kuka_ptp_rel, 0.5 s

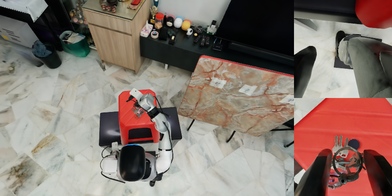R joints -112 -25 65 50 49 79 55, 369 5 610, 28 40 -87, 80 -59 -1, 34. L joints -9 7 12 82 -1 -7 -9, 173 183 104, 43 -4 -90, 12 -99 10, 76. Camera -90 -41 1529, 48 -2 -88, -1 -100 1

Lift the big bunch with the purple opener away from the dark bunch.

R: PTP_REL {A1 5.43, A2 -2.20, A3 -11.72, A4 -3.07, A5 3.97, A6 2.45, A7 -16.58}
R: GRIP(27.8)
